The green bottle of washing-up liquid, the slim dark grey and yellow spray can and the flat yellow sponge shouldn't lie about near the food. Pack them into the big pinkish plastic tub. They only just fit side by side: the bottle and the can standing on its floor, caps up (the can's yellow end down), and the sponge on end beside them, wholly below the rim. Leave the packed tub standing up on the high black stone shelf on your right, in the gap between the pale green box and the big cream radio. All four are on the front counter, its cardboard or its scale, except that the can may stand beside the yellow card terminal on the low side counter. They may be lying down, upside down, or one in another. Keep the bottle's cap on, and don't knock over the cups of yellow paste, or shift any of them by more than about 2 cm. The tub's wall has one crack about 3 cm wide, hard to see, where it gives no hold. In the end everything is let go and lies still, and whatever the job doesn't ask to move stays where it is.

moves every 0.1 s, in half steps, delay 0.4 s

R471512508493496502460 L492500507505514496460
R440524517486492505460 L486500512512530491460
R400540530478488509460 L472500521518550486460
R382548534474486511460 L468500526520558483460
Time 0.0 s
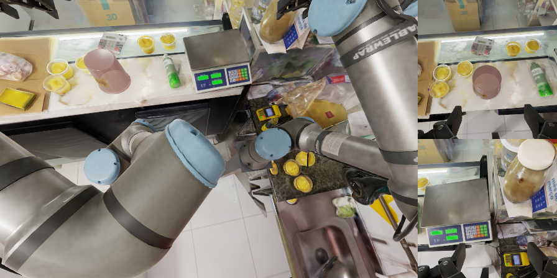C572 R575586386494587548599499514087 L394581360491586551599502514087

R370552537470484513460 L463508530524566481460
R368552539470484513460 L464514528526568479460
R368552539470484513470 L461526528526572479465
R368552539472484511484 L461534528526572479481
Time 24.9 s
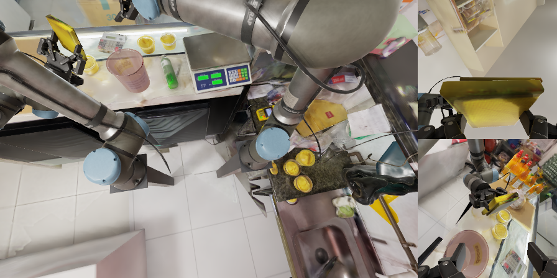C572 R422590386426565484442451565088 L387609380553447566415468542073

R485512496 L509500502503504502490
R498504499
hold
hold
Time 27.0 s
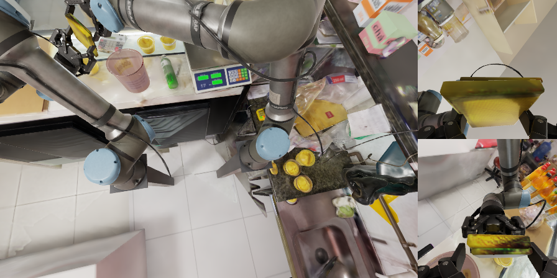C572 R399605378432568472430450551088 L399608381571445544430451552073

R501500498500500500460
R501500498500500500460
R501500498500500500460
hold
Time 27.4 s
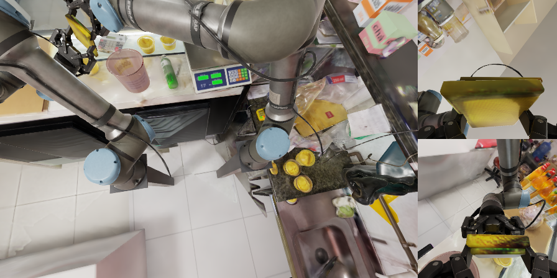C572 R399604378432568472430450551070 L399608381571445544430451552073

L500500500500500500515
L500500500500500500515
L500500500500500500515
L500500500500500500512
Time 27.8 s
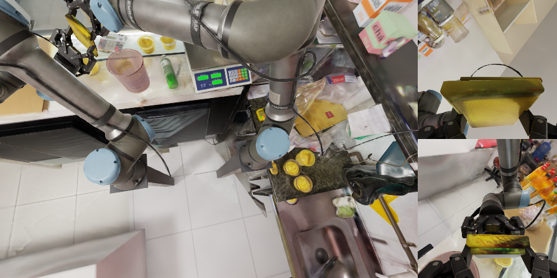C572 R399604378432568472430450551070 L399608381571445544430451552073

L481516488
L461530476
L442542454
L439540442
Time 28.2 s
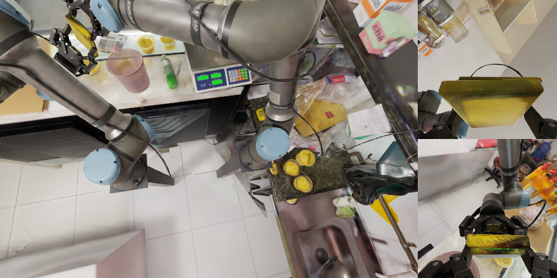C572 R399605378432568472430450551069 L399608381571445544430451552088

R508500506494506488490 L464508425
R514502511488514476490 L491478418
R524500518478524459490 L511466426
R529506522474528451490 L510476440
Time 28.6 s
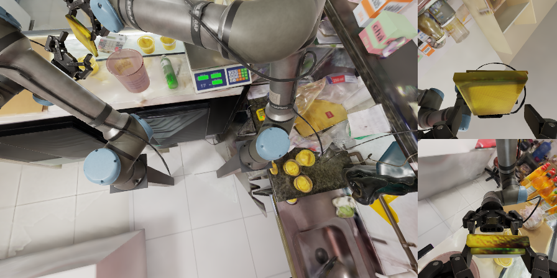C572 R399604378432568472430450551069 L391613376571445544430451551088

R529526522474528448490 L507490468
R529546522476526452490 L502496487
R519558514482520464490
R512558511486516475490
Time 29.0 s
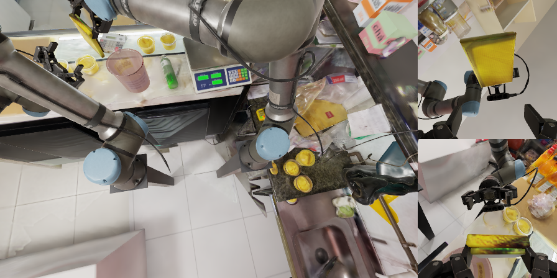C572 R402604380442576471428469562069 L389611362571445544430451552088

R504538505493508490490
R501516506
hold
hold
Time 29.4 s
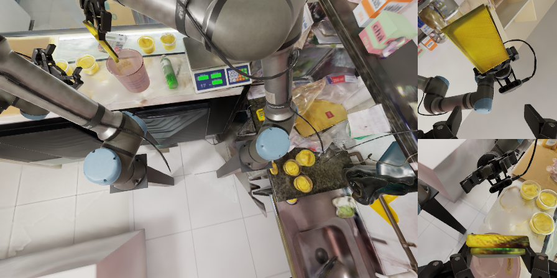C572 R407612383460586467434498575069 L390610359571445544430451551088

hold
hold
hold
hold
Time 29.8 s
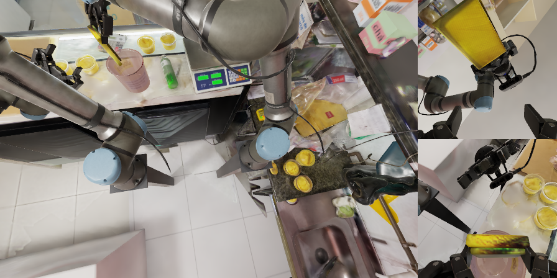C572 R407615383462586466436502577069 L390610359571445544430451551088

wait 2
R500532500500498500490
R498564499
R498592499
R500592500
R500594500
R501594498
R501594498
R501592498
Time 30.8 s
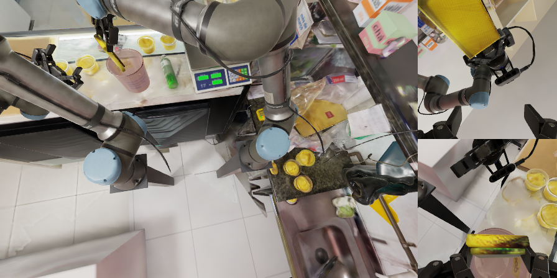C572 R407626383462586466435501576069 L390610359571445544430451551088

R500580500
R501570498
R501558498
R501552498
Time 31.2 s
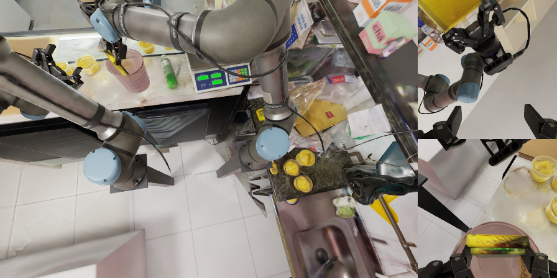C572 R407643383462586466435501576069 L390610359571445544430451551088

R500540500
R501534498
R501520498
R501510498
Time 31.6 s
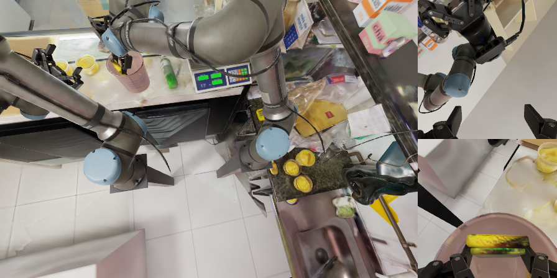C572 R407656383462586466435501576069 L390610359571445544430451551088

hold
hold
R501500498501500498514
R501500498501500498512
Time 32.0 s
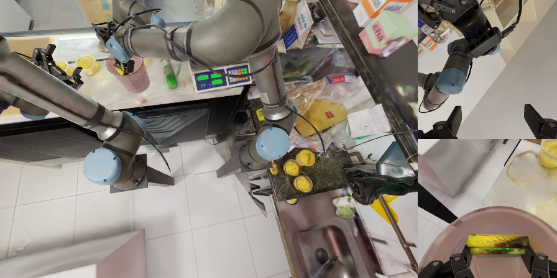C572 R407661383462586466435501576069 L390610359571445544430451551088

R501500498500500500512
R498498499500500500506
R500464500
R500430503
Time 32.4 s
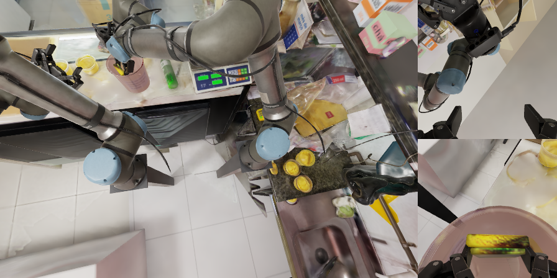C572 R407661383463586466435502576072 L390610359571445544430451551088

R511396498502496501500
R524388495503492502500
R576420485506478502500
R617460480508468503500
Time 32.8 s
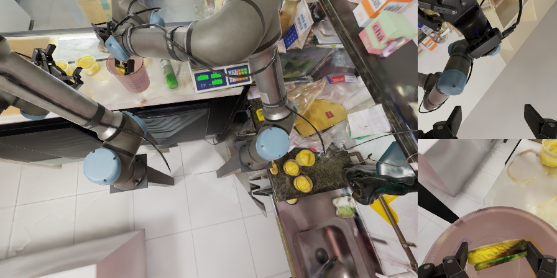C572 R407658383463587466435502576081 L390610359571445544430451551088

R649496474509462502500
R648504476509464502500
R648514473509466502500
R646520475506468502500
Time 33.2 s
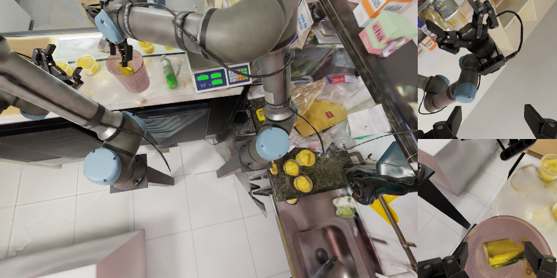C572 R416642381465587465429500570081 L390610359571445544430451551088

R646530475506472502500
R645534476507472500500
R644536475507474500500
R642536474507472500500
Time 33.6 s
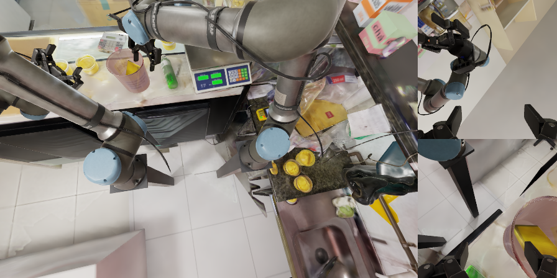C572 R443643376473589462414496552081 L390610359571445544430451551088

R644536475506474502500
R644536475506472502500
R644536475506474502500
R642538474507474500500
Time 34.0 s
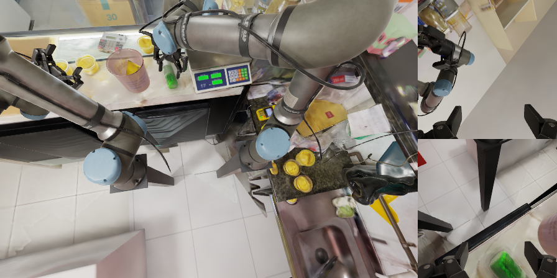C572 R470650372480590462407494535081 L390610359571445544430451551088

R644538475507474500500
R642536477506472502500
R644536475506472502500
R644538475506474502500
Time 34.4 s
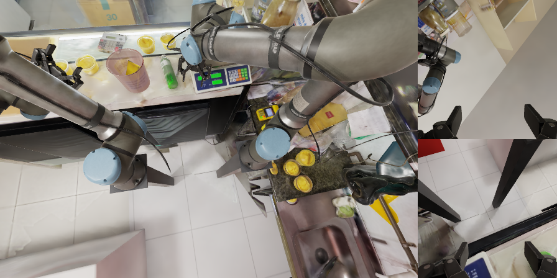C572 R496657367486591462402492518081 L390610359571445544430451551088

R645538473507474500500
R644538475507474500500
R642536474507472500500
R642538474506472502500
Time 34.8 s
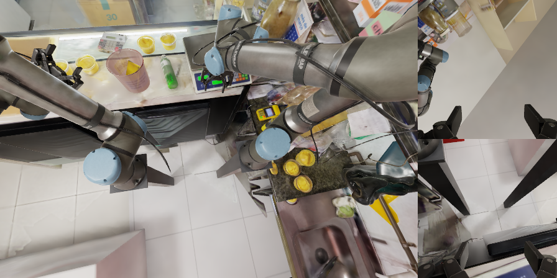C572 R523664362491593464400491501081 L390610359571445544430451551088

R644538475506472502500
R644538475506474502500
R644538475507474500500
R642538474507474500500
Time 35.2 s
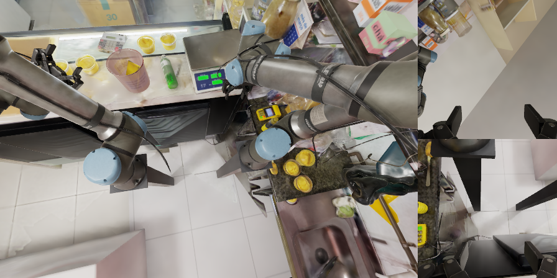C572 R549671357497594467402491483081 L390610359571445544430451551088

R644538475507474500500
R644538475506474502500
R630534477504476501500
R617532478504478501500
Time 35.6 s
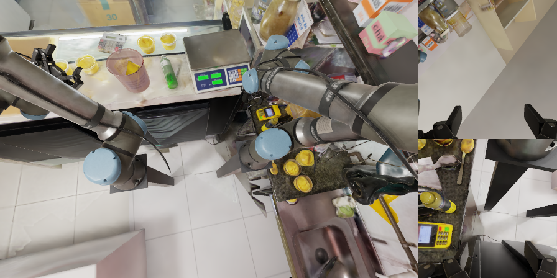C572 R576678352502595470406491466081 L390610359571445544430451551088

R585524484503484500500
R565518486503488500500
R529508494500494500500
R512504497
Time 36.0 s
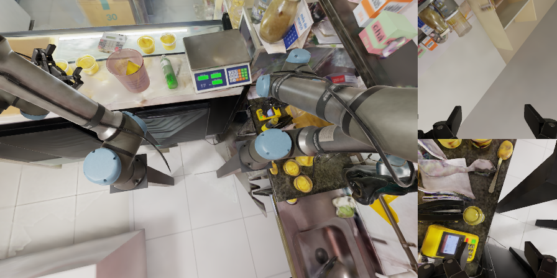C572 R601684348505597475413492451081 L390610359571445544430451551088

hold
hold
hold
L510502510497502518478
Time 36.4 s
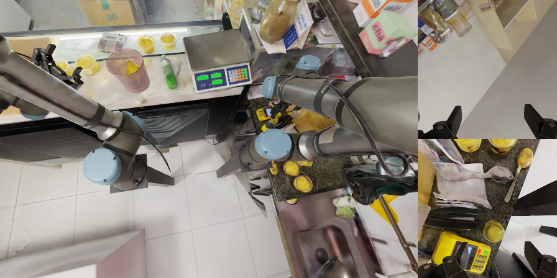C572 R612687346507597476417493445081 L390610359571445544430451551088

L519502522492502534478
L532504537486502559479
L539504544480502570494
L544504548478504579500
